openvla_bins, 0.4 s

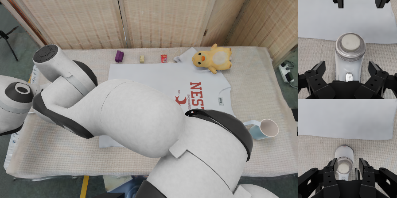R -276 15 749, 0 42 91, 3 91 -42, 43. L -343 40 842, 68 29 67, 3 91 -42, 85. Camera 842, -3 -40 -92

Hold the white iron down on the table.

116 128 132 128 128 128 131 128 128 128 129 129 127 255
